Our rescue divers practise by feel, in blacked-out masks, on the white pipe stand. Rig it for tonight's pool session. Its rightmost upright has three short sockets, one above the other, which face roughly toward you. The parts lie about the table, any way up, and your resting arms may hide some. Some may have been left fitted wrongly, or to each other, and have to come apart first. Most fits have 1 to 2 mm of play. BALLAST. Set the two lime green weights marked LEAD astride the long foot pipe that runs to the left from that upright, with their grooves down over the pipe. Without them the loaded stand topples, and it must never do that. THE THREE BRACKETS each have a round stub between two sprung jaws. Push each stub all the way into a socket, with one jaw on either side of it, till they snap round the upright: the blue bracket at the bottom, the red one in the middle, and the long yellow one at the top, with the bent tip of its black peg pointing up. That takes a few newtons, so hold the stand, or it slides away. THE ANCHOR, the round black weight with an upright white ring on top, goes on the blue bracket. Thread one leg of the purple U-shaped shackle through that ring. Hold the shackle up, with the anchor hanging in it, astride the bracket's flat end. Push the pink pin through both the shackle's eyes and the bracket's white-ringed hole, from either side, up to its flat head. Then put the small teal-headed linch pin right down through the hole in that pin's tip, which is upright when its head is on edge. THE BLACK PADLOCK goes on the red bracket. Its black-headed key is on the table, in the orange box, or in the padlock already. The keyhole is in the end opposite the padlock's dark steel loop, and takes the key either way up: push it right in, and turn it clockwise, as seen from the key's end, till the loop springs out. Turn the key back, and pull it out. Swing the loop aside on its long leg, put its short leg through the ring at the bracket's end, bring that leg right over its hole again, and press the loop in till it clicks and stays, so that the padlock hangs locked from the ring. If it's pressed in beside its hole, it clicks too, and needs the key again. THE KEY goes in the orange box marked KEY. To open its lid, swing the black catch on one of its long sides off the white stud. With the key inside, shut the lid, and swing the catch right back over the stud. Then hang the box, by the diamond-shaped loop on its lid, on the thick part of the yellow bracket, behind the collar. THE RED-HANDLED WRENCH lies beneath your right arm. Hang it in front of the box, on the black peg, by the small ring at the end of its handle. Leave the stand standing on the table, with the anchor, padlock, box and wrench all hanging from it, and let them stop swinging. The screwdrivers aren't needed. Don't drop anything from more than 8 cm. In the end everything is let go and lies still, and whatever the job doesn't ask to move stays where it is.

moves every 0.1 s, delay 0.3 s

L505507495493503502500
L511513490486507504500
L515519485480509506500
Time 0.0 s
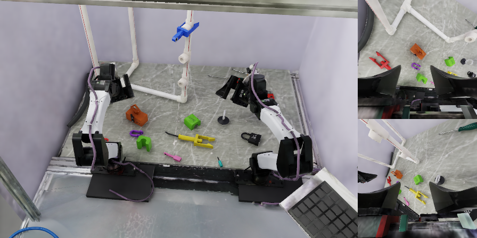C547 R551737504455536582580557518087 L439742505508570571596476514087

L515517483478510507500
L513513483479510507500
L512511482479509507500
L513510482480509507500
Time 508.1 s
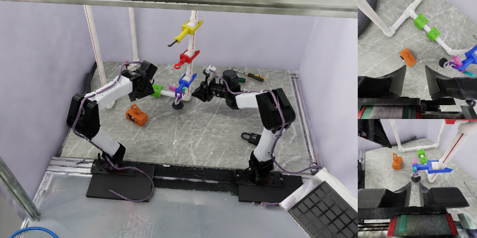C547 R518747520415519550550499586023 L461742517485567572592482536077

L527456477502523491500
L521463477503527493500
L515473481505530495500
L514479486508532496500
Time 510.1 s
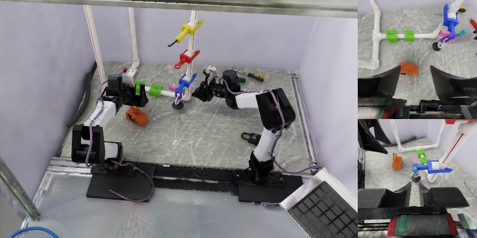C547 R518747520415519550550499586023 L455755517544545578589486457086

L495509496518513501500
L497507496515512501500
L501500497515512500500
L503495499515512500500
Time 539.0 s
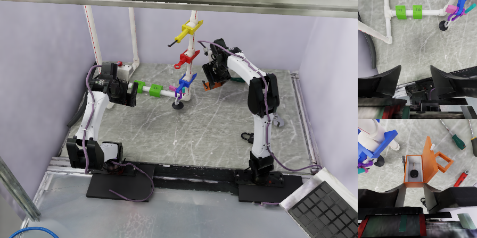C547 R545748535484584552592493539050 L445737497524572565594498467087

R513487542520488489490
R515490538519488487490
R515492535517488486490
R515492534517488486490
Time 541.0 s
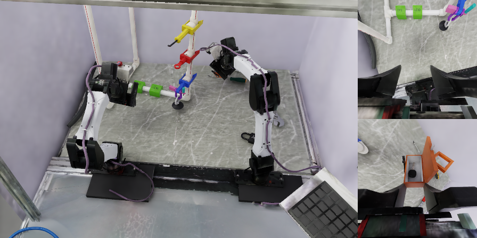C547 R559748555488571569569456557050 L445737497524572565594498467087

R499488513508500501490
R498490510506500501490
R498493506504500501490
R499496503
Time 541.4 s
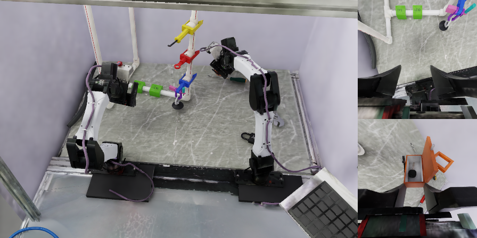C547 R559746558489568573568452555050 L445737497524572565594498467087

hold
hold
hold
hold
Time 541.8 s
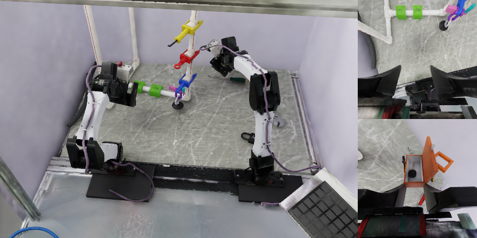C547 R559745560488565575569450553050 L445737497524572565594498467087

R507502503501496494490
R514503506502491487490
R515508503499487482490
R514514498496484479490
R505519490492481480490
R499524482488479480490
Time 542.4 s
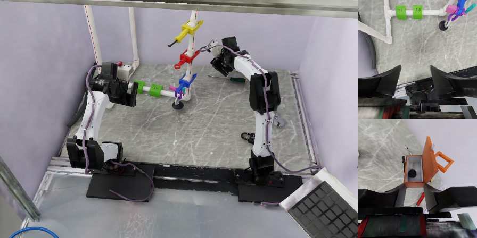C547 R561744561489564576562445556050 L445737497524572565594498467087

R496527475484478481490
R495529471482478482490
R494530468481477483490
R490529467480476484490
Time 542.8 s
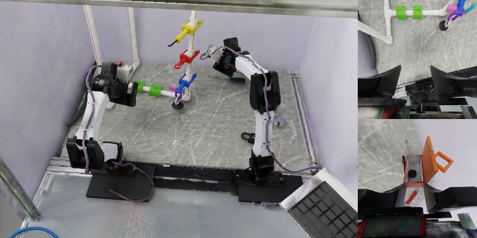C547 R564747560491569572542437566050 L445737497524572565594498467087

R488528465480474485490
R486528463479474486490
R486526461479473488490
R486524460479473488490
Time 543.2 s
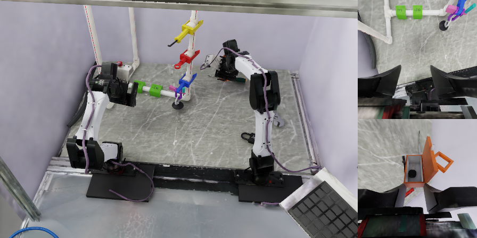C547 R565752554491579561519442579050 L445737497524572565594498467087

R487523458478473489490
R487523456477473490490
R487522453477473491490
R487520452476473492490
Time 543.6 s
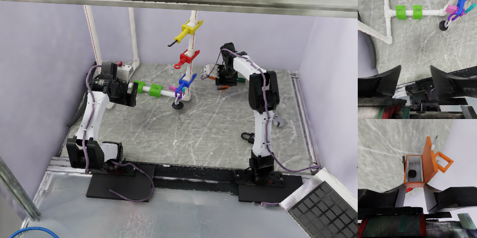C547 R563756548490587548494452587050 L445737497524572565594498467087

R487517450476473493490
R488516448475472494490
R488514446474472495490
R489513444473473495490
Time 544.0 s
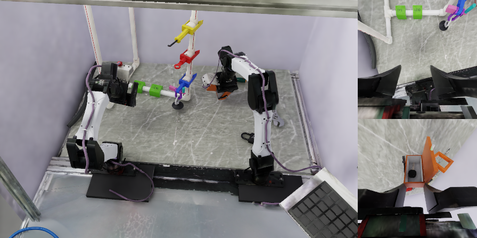C547 R561761540489594533471466589050 L445737497524572565594498467087

R488510442474473495490
R488507440474473494490
R486501444483480490490
R485497448491487485490
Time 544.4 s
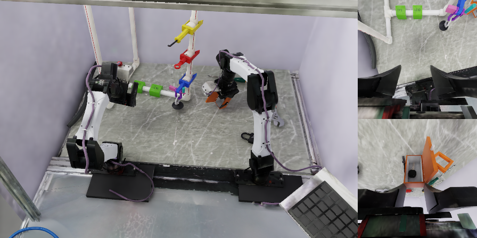C547 R559764532490598516449481584050 L445737497524572565594498467087

R486494453499494480490
R491490457505498477490
R497485464510503477490
R503485469514505476490
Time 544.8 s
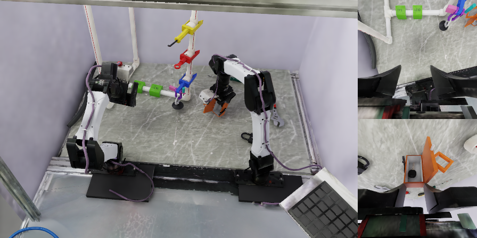C547 R551766523498600509433492574050 L445737497524572565594498467087

R506487471515506475490
R507489472515506473490
R508489474515506474490
R511489478514506475490
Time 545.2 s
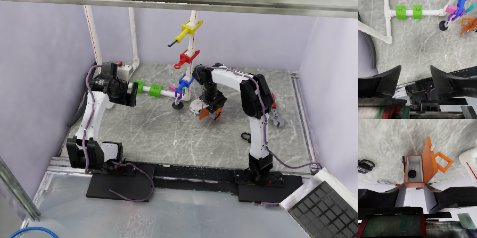C547 R544765516514596523430493572050 L445737497524572565594498467087

R515492480512506476490
R519495484507506479490
R520498484505505479490
R519498484504504478490
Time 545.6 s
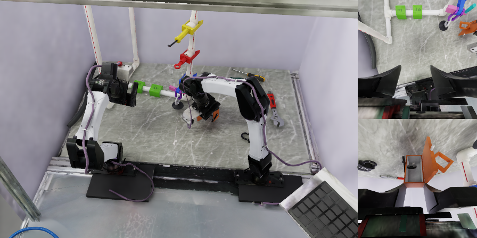C547 R539762512527589538431490572050 L445737497524572565594498467087

R517497482505503477490
R515497481505502476490
R517495483504502477490
R521493485502501479490
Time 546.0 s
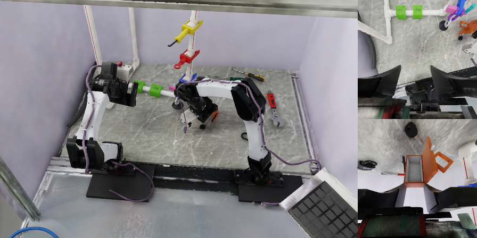C547 R538763512534583544433488574050 L445737497524572565594498467087

R524490487500501481490
R524489488499501482490
R523490488498500483490
R523490488498500483490
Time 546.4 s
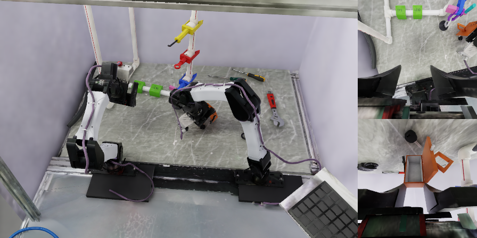C547 R536764510538579547434488574050 L445737497524572565594498467087

R522491488497499483490
R520493489496499485490
R517495490496499487490
R514496492496500490490
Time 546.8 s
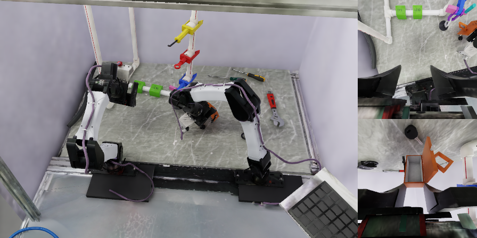C547 R538763510542577549434489574050 L445737497524572565594498467087

R510498493496500493490
R507499495496500495490
R504499496497500498490
R501500498
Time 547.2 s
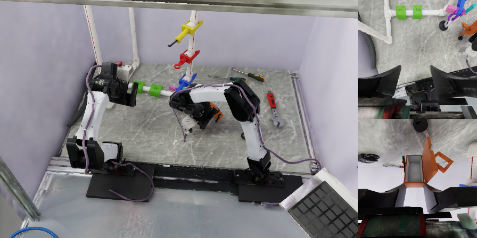C547 R541762508548573548433495574050 L445737497524572565594498467087

hold
hold
hold
hold
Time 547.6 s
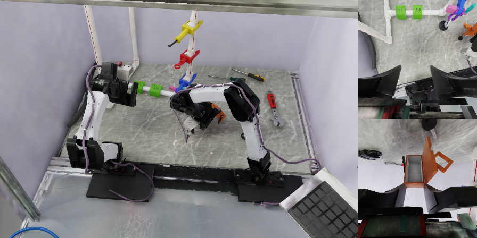C547 R543761507550573547433499574050 L445737497524572565594498467087

R502488503496500505490
R506476505493500508490
R510477509488500514490
R512478512486501521490
R514483513484501525490
R511488512482499526490
R505493511481497528490
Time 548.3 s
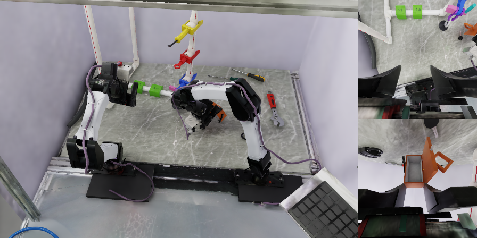C547 R545759509547579540434502575050 L445737497524572565594498467087

R501495511481496529490
R499495510486499531490
R497493509491502532490
R492494507500507531490
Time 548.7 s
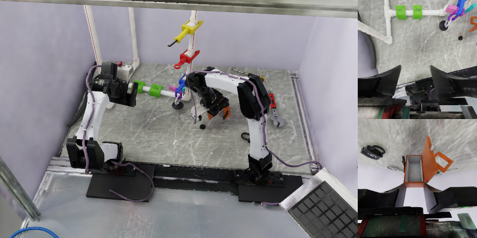C547 R553759513533591523436504577050 L445737497524572565594498467087

R488493506508511530490
R484493507515514529490
R484496507518517528490
R485497510519519527490
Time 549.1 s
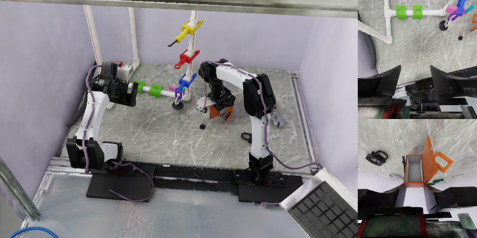C547 R557760515517598513442499582050 L445737497524572565594498467087

R484496514520520527490
R485495518522521527490
R485493519523522527490
R485491520523522527490
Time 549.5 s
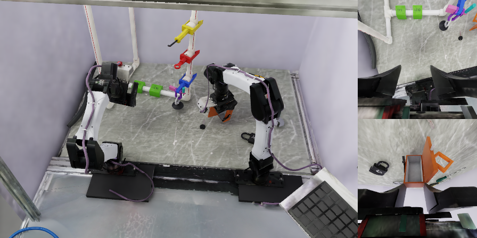C547 R558762512508597522456484588050 L445737497524572565594498467087

R485490522524522528490
R485488523525521527490
R485488523526521527490
R485485525526521526490
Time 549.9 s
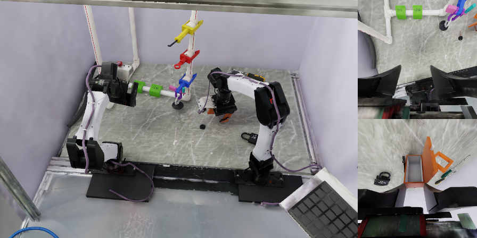C547 R559765511502594534477468592050 L445737497524572565594498467087

R485484527527522526490
R486482528528522526490
R486481528529522526490
R486480527529521526490
